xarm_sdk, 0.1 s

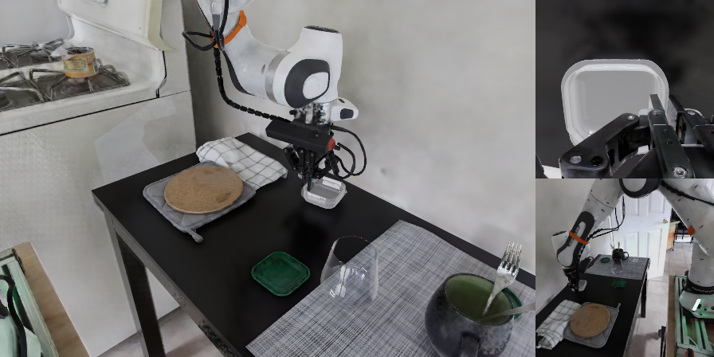R 653 54 33, 0 0 -100, -28 96 0, 8. Camera 98 -432 507, 56 63 -53, 75 -66 1
arm.set_servo_cartesian([653.0, 53.7, 32.7, 179.9, 0.2, -164.0])
arm.set_gripper_position(82)

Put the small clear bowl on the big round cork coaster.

arm.set_servo_cartesian([651.3, 55.2, 54.8, 179.9, 0.2, -164.0])
arm.set_gripper_position(1)
